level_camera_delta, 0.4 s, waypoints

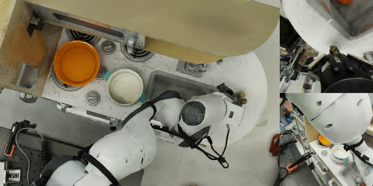R 337 1297 72, 56 82 14, -38 10 92, 27. Camera 1335, 0 100 8, 100 0 0

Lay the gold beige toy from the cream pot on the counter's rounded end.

R499505513499498501514
